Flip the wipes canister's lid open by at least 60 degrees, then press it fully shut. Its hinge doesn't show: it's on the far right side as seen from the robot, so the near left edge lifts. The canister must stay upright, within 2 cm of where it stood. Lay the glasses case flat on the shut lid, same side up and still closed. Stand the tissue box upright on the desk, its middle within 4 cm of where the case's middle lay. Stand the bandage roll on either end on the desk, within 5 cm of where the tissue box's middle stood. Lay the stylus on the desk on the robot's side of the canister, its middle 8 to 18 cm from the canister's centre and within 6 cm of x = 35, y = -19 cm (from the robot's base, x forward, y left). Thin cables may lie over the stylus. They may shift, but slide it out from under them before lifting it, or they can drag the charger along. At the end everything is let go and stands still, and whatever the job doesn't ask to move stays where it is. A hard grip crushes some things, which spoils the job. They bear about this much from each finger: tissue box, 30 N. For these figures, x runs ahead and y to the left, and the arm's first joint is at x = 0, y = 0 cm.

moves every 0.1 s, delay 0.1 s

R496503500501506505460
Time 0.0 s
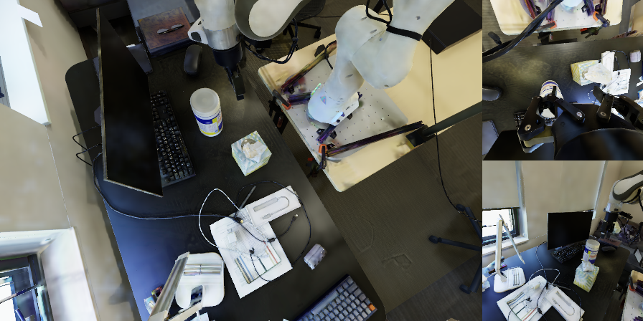C574 R497646352517597485533480408088e596537380

R491506500501512510460
R489509499502517514460
R490509500503520516460
R491508501505521517460
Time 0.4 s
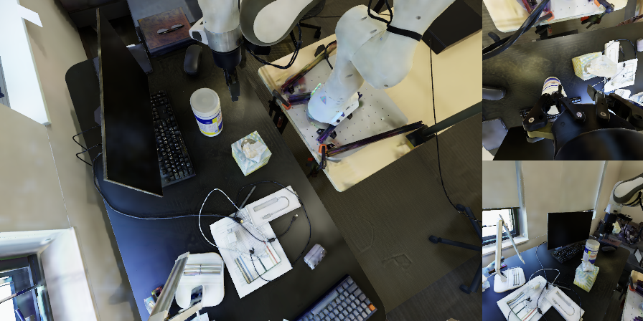C574 R493649351505599485522484404055e598537380

R491507502505521517460
R491506503506521517460
R491506504506521516465
R495504504505516512474
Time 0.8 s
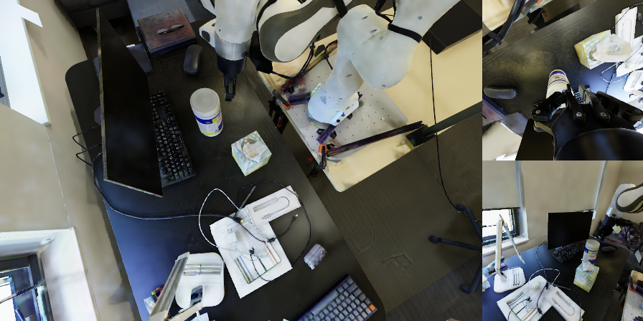C574 R489652350489599490506490401021e602538380

R495503504505514510485
R494502504505514510494
R493502505506514510500
R493503504506514510500
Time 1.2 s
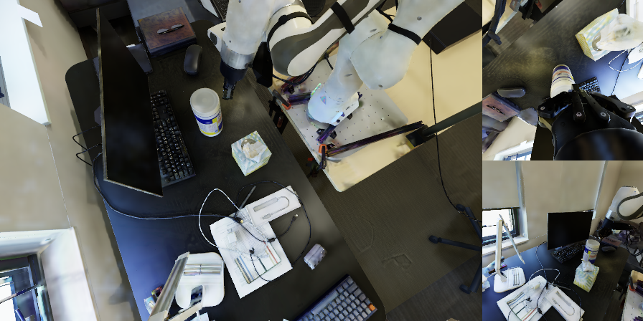C574 R487654350477597498491495401001e605538376

R493504504506514510500
R492505504506514510500
R493504504505511507500
R495503503503507504500
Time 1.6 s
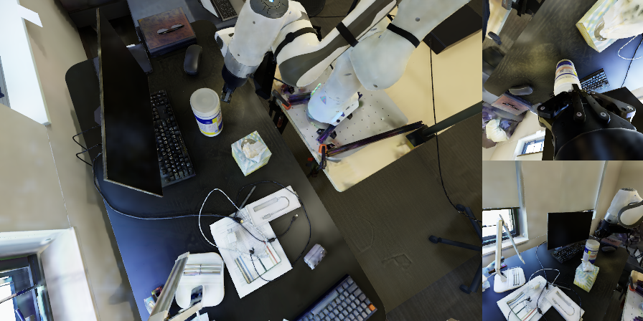C574 R486655350470595506479499402001e605538372

R496502503501504503500
R496501503
R496501503
R497501503
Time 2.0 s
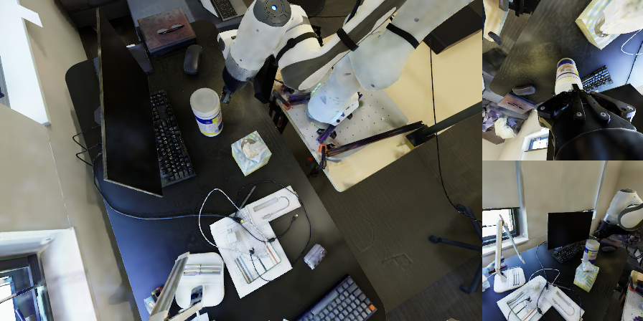C574 R485655351468594508475500403001e605538370

R497501502
R498501501
hold
hold
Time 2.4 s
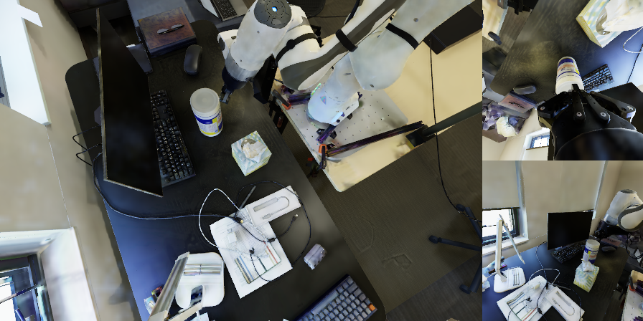C574 R485655351467594508475500403001e605538370

hold
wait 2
R509511499
R517522497500499500500
R517536497
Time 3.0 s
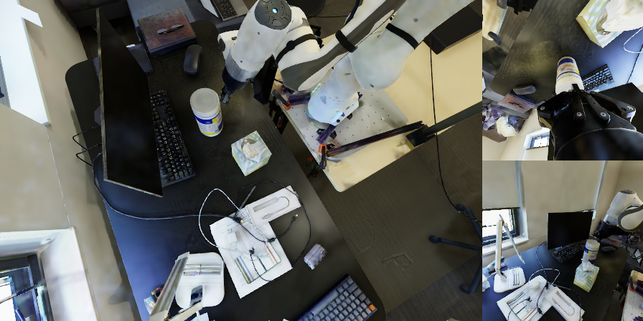C574 R485656351467594508475500403001e604538369

R514545498
R508542500
R500543501
R493542501
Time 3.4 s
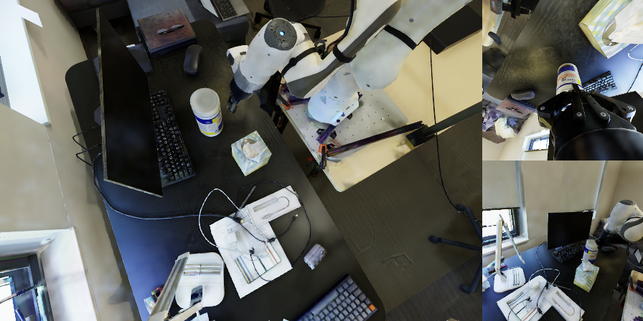C574 R490669351466594509476500403001e597537366

R485535502
R479528503
R476514502
R475503502
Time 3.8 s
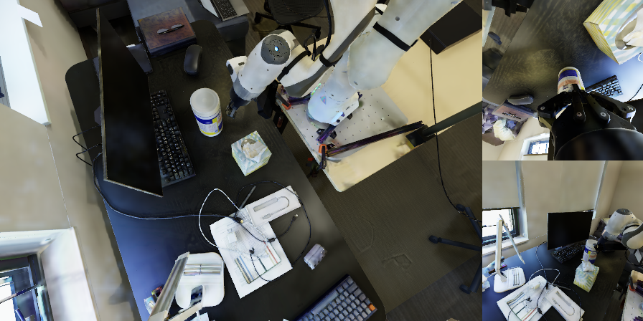C574 R488678352466594509476500403001e586537364

R479493500
R484486500
R489481502
R492478503
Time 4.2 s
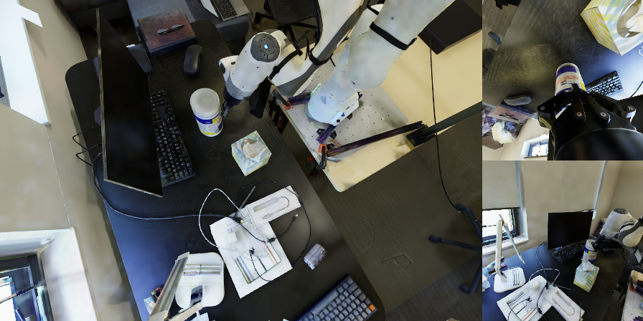C574 R483677351466594506475497403001e581537365

R493474505503499499500
R493470506503499499500
R491465506503499499500
R489462507
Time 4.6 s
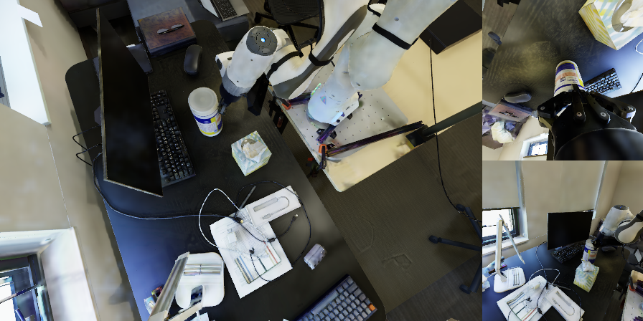C574 R481672352466594507475498403001e585537365

R486461507
R483461508
R480464508
R477467508
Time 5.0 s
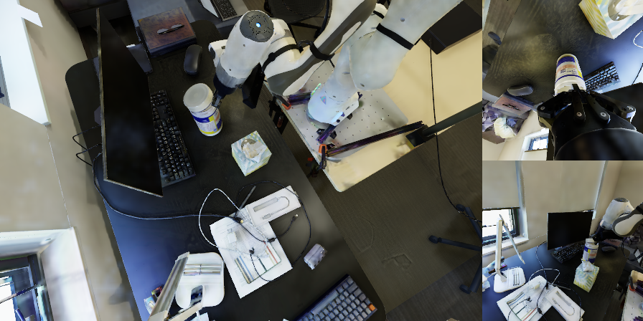C574 R477664353466594508475499403001e590537366

R474471508
R473474508
R478481505500499497500
R483488502499499497500
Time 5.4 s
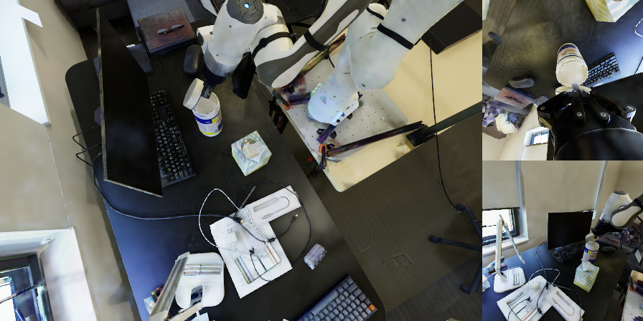C574 R469655356464593509474500403001e590537366

R487494500499499496500
R490496500499499496500
R493497499499499496500
R496497499499498497500
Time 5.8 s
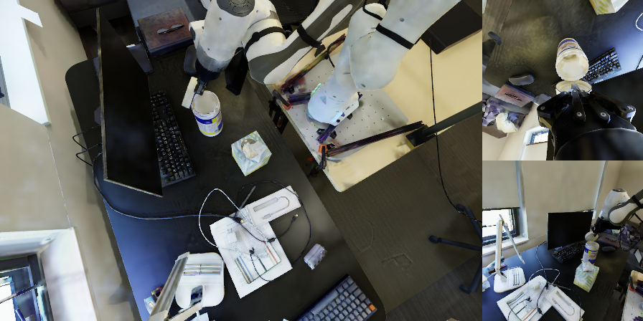C574 R465653357464593509474500403001e588537367

R498497498500498497500
R500497498500499497500
R500497498500499497500
R500497498500499497500
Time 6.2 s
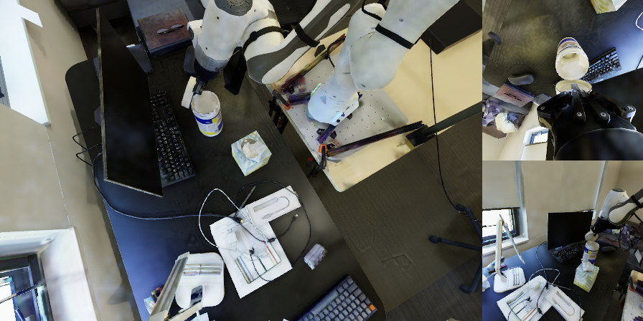C574 R465653357465593509474500403001e587537367

R500498498499499497500
hold
hold
hold
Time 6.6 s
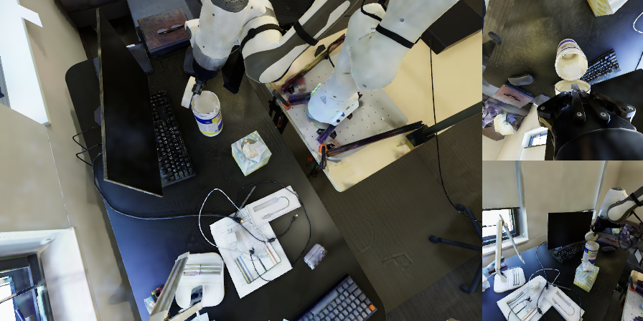C574 R465653357467594508475500403001e587537367

hold
hold
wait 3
R504487499
R508474498
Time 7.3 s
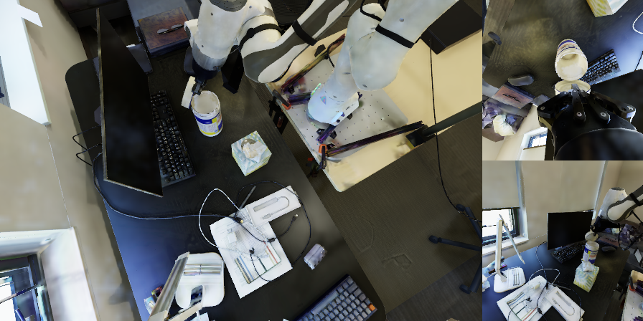C574 R465653356468594508475500403001e588537367

R498470501500500498500
R487470505499500496500
R472478510499500494500
R461488513498500493500
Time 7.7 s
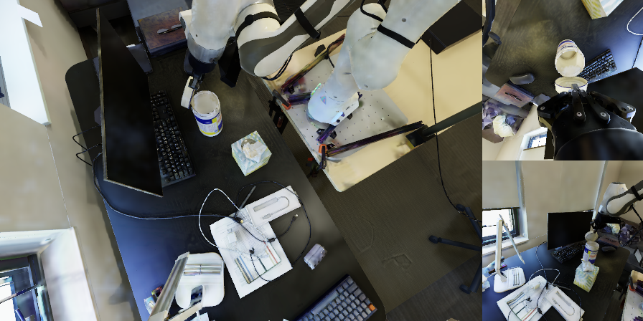C574 R463646357470595507475500403001e588537368

R456497513498500493500
R466515508498500492500
R477529503498500491500
R500531497498500490500
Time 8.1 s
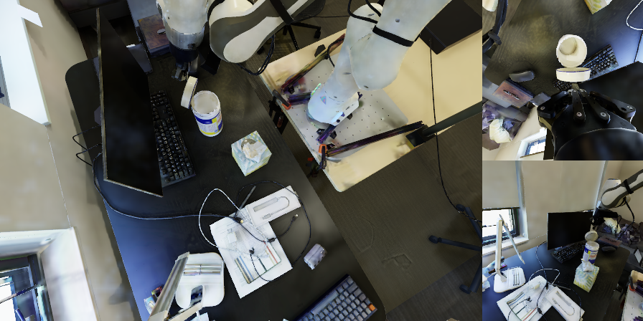C574 R453645360478597505475500403001e579538368

R518526492498500490500
R530518490498500490500
R537513489497500491500
R540516490497500491500
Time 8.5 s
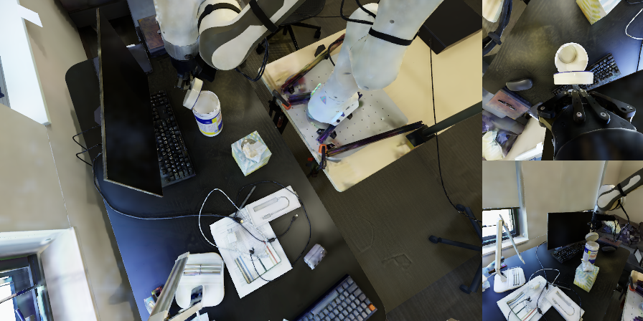C574 R459654357489599503475500403001e573539368

R540519492498500492500
R533515496499500495500
R527515498499500496500
R523514499499501497500
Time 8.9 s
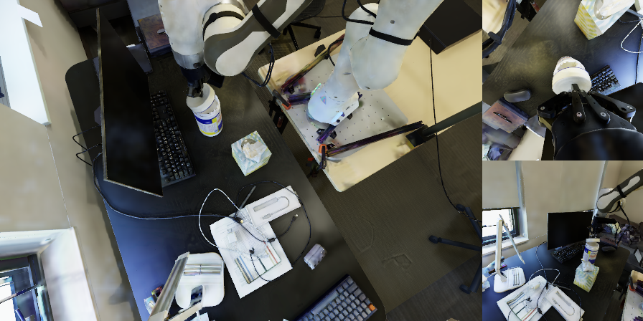C574 R467660355498600501476500403001e573539368

R520513499499501497500
R516510500
R513509500
R510509501
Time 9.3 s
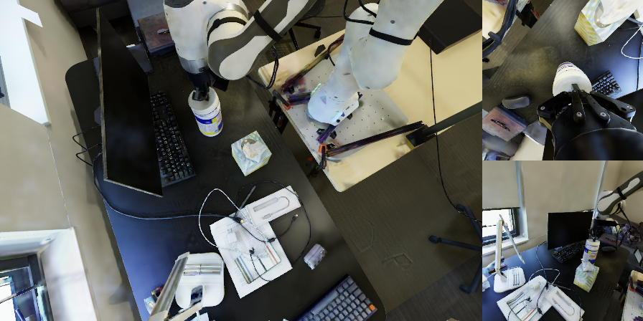C574 R470663354501600500476500403001e573539368

R509510501
R507509501
R504510501
R502511501
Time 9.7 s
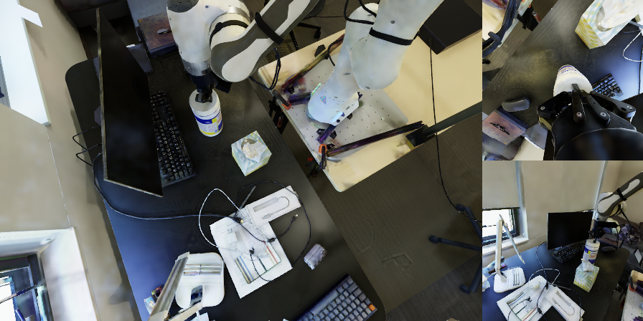C574 R473665354503600500476500403001e573539368

R500512501
R500510501
R500507501
R500505501
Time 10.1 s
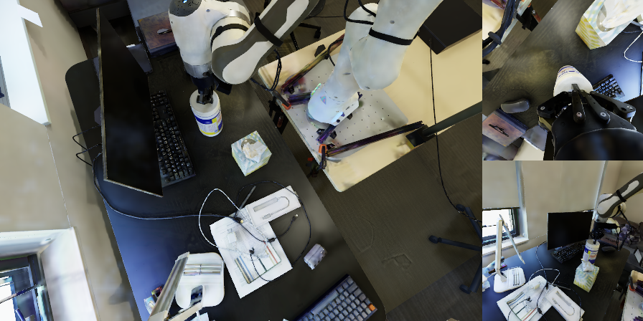C574 R473666354503600500476500403001e572539368

R500505501
R500505501
R500505501
R501505501
R502505501
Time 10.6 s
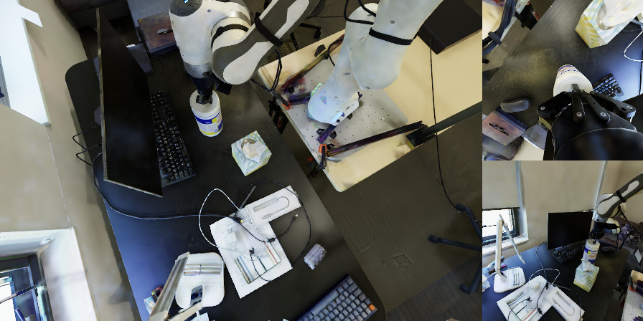C574 R472666354501600500476500403001e573539368

R503505501
R503505501
R503505501
R503505501
R503505501
R503499501
R503493501
R502483504501504500500
R501472507501507500500
R496470521501513500540
R492471534501517500540
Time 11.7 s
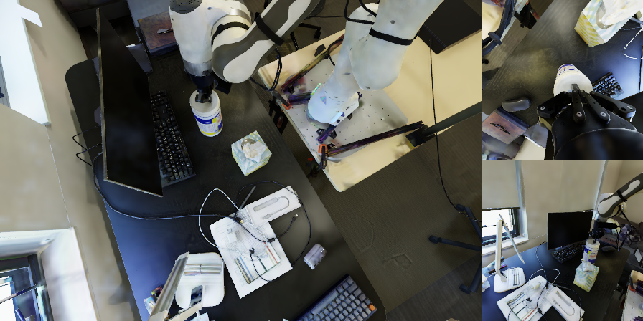C574 R472663355500600499472499404004e574539368

R492477538501517500540
R490487543501518499540
R489494544501519498540
R488499543501518498540
